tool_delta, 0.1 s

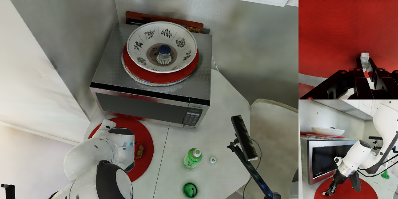R -251 1020 385, -18 87 46, -91 3 -41, 11. Camera 1039, 0 86 51, 100 0 0

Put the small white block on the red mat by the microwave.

R502507500497499503489
